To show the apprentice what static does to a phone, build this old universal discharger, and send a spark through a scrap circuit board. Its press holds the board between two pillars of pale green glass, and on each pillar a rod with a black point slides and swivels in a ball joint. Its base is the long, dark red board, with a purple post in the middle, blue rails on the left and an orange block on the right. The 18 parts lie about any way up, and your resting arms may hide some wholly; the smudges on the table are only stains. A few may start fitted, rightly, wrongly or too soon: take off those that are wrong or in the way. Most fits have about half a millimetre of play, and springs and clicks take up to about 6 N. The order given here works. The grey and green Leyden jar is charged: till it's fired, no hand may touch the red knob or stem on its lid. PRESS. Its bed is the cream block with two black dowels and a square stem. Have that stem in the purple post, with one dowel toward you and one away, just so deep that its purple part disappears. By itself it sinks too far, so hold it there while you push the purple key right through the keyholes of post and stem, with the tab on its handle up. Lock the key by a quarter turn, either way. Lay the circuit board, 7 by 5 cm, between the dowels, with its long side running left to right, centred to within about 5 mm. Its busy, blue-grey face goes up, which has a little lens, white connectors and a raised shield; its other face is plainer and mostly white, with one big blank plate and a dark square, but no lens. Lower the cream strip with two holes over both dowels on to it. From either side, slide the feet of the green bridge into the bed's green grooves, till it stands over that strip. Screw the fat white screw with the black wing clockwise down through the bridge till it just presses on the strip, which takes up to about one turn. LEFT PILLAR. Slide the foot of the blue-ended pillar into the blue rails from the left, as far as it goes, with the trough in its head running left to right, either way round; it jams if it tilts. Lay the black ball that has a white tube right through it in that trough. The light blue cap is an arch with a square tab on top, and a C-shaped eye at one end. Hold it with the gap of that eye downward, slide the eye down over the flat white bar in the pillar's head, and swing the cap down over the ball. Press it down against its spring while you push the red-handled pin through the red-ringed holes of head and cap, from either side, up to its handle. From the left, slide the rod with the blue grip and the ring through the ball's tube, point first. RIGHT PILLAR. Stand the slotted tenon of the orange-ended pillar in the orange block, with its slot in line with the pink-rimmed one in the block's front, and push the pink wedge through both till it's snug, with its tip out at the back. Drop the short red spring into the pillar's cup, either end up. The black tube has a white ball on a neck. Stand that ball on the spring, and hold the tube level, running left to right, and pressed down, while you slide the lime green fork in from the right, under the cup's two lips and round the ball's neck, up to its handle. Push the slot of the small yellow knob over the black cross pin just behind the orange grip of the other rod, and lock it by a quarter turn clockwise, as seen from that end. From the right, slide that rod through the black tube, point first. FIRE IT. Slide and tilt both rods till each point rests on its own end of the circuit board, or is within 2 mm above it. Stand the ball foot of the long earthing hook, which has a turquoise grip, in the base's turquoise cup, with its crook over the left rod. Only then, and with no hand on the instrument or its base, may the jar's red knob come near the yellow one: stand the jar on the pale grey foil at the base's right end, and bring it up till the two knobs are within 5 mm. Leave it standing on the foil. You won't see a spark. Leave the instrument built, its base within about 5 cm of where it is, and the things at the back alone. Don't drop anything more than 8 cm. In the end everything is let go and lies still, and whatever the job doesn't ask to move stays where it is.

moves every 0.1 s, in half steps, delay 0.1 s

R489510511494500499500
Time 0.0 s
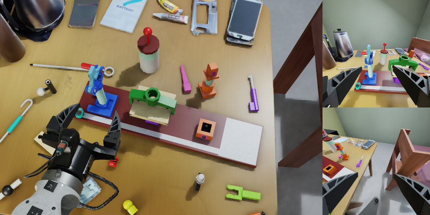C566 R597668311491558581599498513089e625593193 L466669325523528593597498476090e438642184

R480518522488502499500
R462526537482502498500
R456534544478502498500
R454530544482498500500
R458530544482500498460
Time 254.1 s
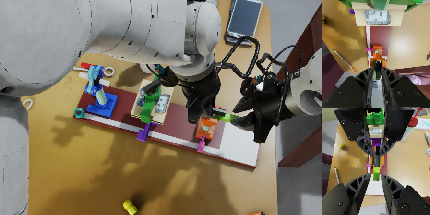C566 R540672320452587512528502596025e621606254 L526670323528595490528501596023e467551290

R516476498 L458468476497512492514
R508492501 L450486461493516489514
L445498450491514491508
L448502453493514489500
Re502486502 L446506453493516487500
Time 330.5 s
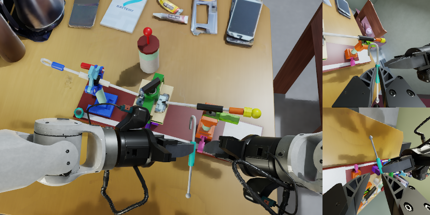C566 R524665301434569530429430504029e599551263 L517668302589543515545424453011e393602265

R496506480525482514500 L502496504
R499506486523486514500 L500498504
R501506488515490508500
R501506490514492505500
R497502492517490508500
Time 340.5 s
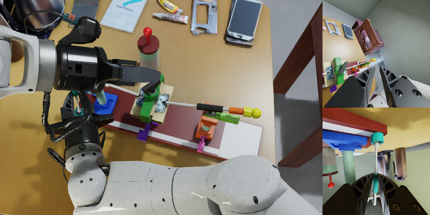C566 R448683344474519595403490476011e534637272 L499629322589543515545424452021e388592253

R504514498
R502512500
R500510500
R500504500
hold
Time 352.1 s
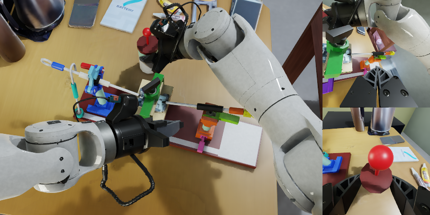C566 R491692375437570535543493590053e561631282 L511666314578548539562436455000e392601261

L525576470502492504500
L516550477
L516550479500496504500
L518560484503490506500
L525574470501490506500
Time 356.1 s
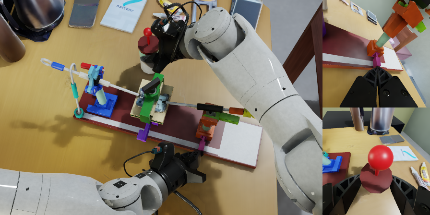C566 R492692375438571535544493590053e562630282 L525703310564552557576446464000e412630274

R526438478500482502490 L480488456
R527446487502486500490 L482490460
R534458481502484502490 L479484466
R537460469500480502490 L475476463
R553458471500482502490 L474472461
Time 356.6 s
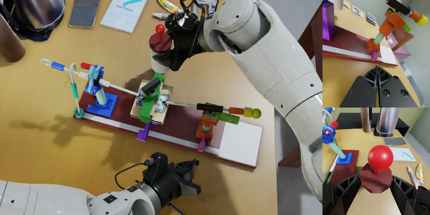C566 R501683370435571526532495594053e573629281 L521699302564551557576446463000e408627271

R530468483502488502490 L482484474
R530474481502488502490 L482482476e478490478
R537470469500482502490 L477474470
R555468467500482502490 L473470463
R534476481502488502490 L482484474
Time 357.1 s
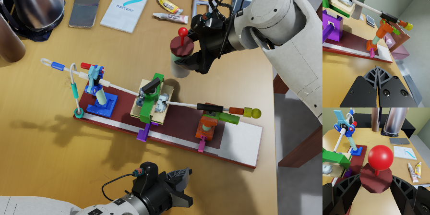C566 R513677363432571517520496598053e584627279 L516692295564551557576446463000e402624266

R532480479502488502490e535482493 L488492481
R539476468500484502490e541478490 L488492481
R560478466500484500490 L488490479
R534484479500490500490 L491496485
R532484477500488502490 L495500491
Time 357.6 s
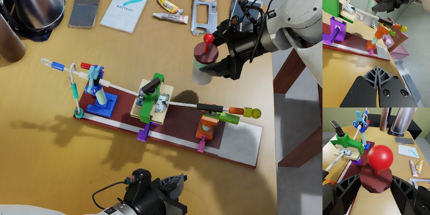C566 R526674357431571510510496599053e594623276 L513688292564551557576446464000e399621263

R539482466500482502490 L497502494
R560484464500484500490 L499502494
R534486477500490502490e529476491 L501502494
R531488475500488502490e527474493 L501502494
R544492464500482500490 L500502496
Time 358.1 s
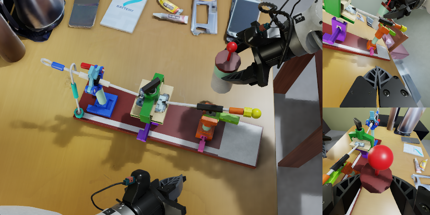C566 R536672349430571501499497600053e601620272 L512688291564552557576446464000e398620263

R560494460500482500490
R534492477500490502490
R531498473498488502490e519478492
R538500459498480502490e523474492
R559506453498480498490
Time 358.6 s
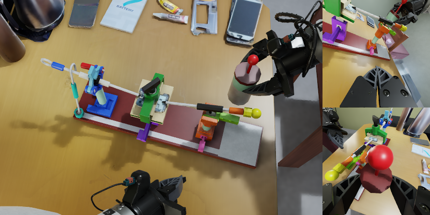C566 R547672341430571491485498599053e606616270 L512688291564552557576446464000e398620263

R533500473500488500490
R523508470500484502490
R525518454498476504490e508484499
R531524451496476502490e510480499
R518526460498478498490
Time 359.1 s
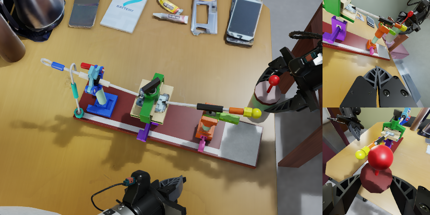C566 R557676330432570479469499595053e609614268 L512688291564552557576446464000e398620263

R499524472498482500490
R490522477498484502490
R488518483500486502490
R489512487500488500490
R489508489500492500490e495482514
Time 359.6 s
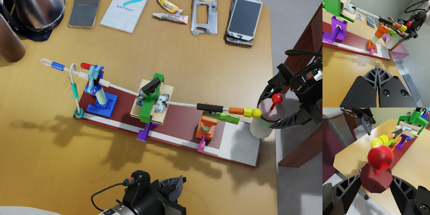C566 R559683324436571470457500590053e608613269 L512688291564552557576446464000e398620263

R489506493500494502490e495478514
R492506495
R492508497500496500490
R488504499
R488506497500494502490
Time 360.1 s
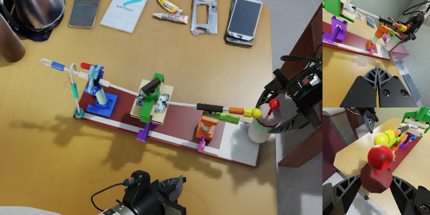C566 R558686323437571468455500589053e608610270 L512688291564552557576446464000e398620263

R490506497e488484517
R490502499e492482515
R496498500
R494496499
R492494501
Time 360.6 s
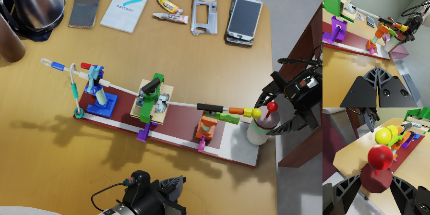C566 R558687322437570466453501588053e607609272 L512688291564552557576446464000e398620263

R494494501
R494494501
R494496501
R494498499
hold
hold
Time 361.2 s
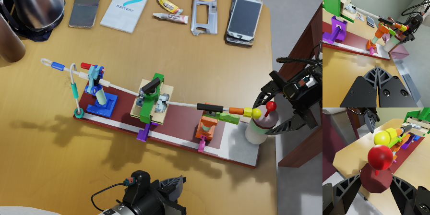C566 R557687322437570466453500588053e606609272 L512688291564552557576446464000e398620263

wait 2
R500500502506500505490
R500500502511500509490
R502506500508502505490
R504510498
R500510500e495488510
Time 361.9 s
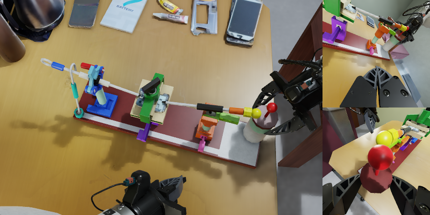C566 R557687322435569470453494588053e608609271 L512688291564552557576446464000e398620263

R502506500e495486510
R504504498
hold
hold
hold
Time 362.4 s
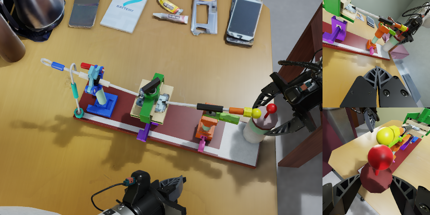C566 R557688322435570470453494588053e608607271 L512688291564552557576446464000e398620263

R496502500
R494502497
R492502497
R492502495
R492502495
R492502495e497484508
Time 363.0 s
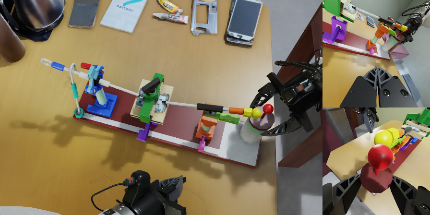C566 R555688322435569470453494588053e608607271 L512688291564552557576446464000e398620263

R496502496e497484508
R500502496
hold
hold
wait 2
R500502498500498500519
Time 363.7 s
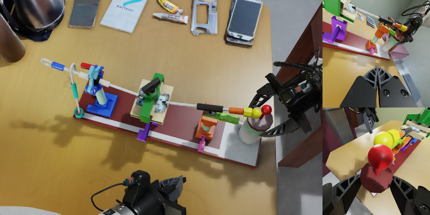C566 R554688322435570470453494588053e608605272 L512688291564552557576446464000e398620263

R500502498500498500519
R500502500500500500516
hold
hold
hold
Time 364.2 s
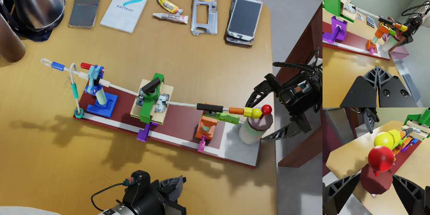C566 R554688322435569470453494588070e607605272 L512688291564552557576446464000e398620263

hold
R508494503
R512488505
R523476510
R531466517
R536460522e497474508
R534460519e495472510
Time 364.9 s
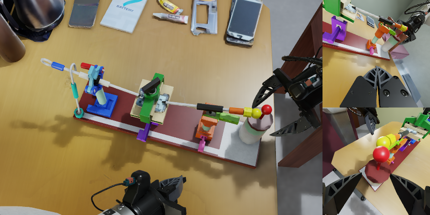C566 R559683323434569470453494588070e608603272 L512688291564552557576446464000e398620263

R537466516
R533466515
R525472514
R515478513
R505488509e491488509
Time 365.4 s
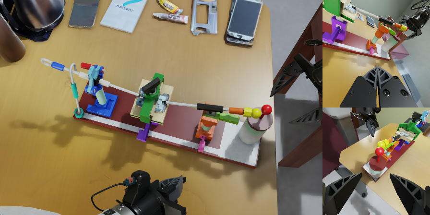C566 R567676327435569470453494588070e607599273 L512688291564552557576446464000e398620263

R499494506e491488509
hold
hold
hold
hold
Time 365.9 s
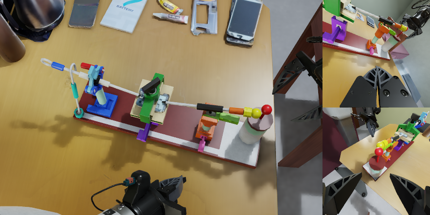C566 R567675327435569470453494588070e607597274 L512688291564552557576446464000e398620263

L500500500500500500540
L500500500500500500540
L500500500500500500535
L500500500500500500515
hold
hold
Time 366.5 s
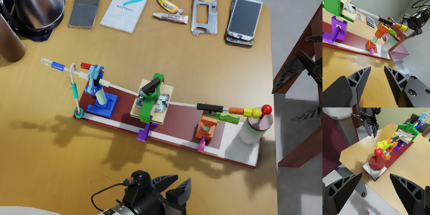C566 R567675328435569470453494588070e606597274 L512688291564552557576446464044e398620263

hold
hold
hold
hold
hold
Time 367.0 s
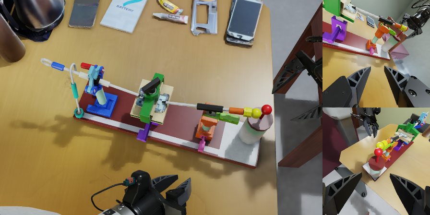C566 R567675328435569470453494588070e606597274 L512688291564552557576446464044e398620263

hold
hold
hold
hold
hold
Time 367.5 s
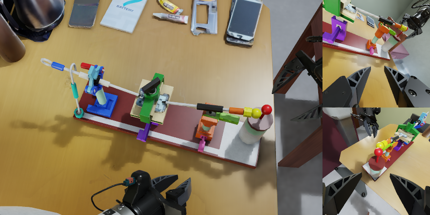C566 R567675328435569470453494588070e606597274 L512688291564552557576446464044e398620263

hold
hold
hold
hold
hold
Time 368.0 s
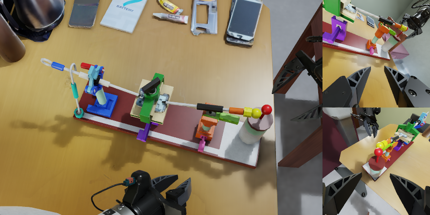C566 R567675328435569470453494588070e606597274 L512688291564552557576446464044e398620263

done
